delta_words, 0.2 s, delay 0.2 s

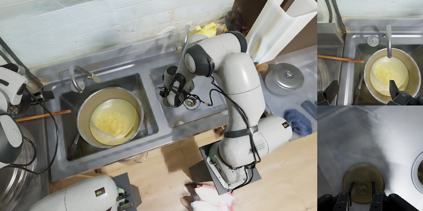R 74 1158 560, 0 100 0, 99 0 -11, 32. L -414 562 264, -16 87 46, 95 0 32, 89. Camera 1196, 0 92 40, 100 0 0

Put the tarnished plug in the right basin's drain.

R right 0 tipaway 0 close 32
